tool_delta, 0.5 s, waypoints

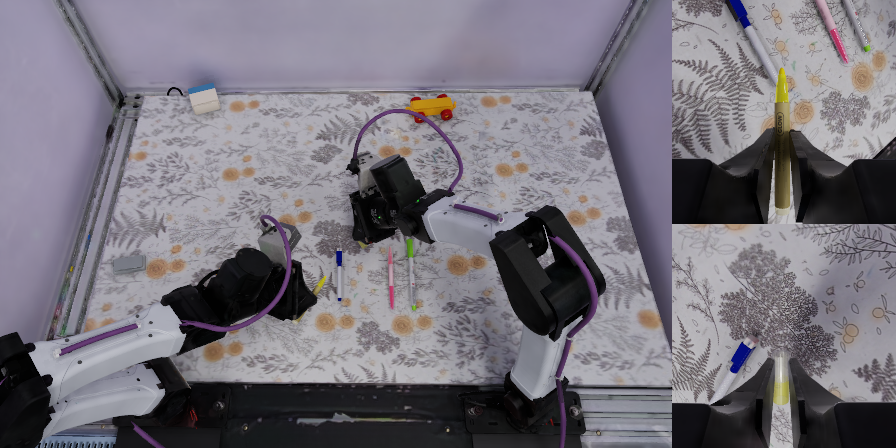R 19 924 512, -53 74 40, 79 28 54, 12. L -76 886 363, 62 59 52, 78 -40 -48, 10. Camera 978, -2 87 50, 100 3 0

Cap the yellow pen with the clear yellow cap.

R514476478510534546488 L500500500500500500490
